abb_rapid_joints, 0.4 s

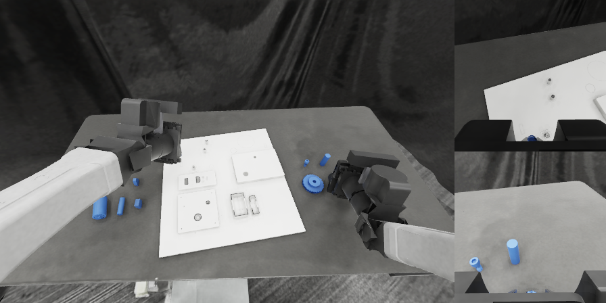R joints -13 102 37 40 1 0, 424 -350 25, 88 -22 -42, -24 -97 0, 36. L joints -15 111 85 -16 0 0, 496 121 103, 72 -19 -67, -25 -97 0, 10. Camera 157 -11 544, 61 -2 -79, -6 -100 -2
T_ROB_R: MoveAbsJ [-12.9,101.9,36.9,40.3,0.8,0.3], vmax, fine, tool0;
T_ROB_R: g_MoveTo 36.2;
T_ROB_L: MoveAbsJ [-14.5,111.0,84.9,-15.8,0.2,-0.3], vmax, fine, tool0;
T_ROB_L: g_MoveTo 9.7;

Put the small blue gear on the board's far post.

T_ROB_R: MoveAbsJ [-12.9,102.0,36.9,40.3,0.8,0.3], vmax, fine, tool0;
T_ROB_R: g_MoveTo 35.7;
T_ROB_L: MoveAbsJ [-17.6,115.0,84.4,-13.3,0.1,-0.1], vmax, fine, tool0;
T_ROB_L: g_MoveTo 0.0;
